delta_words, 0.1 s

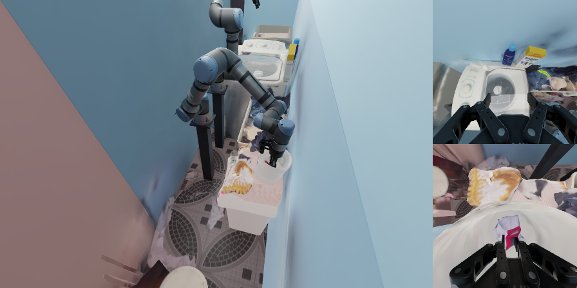R 278 915 678, -8 100 -1, 26 4 97, 25. L 329 395 1897, 45 88 -14, -27 -1 -96, 88. Camera 1738, -3 73 69, 100 4 0

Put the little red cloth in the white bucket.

R right 0 tipaway 0 open 25
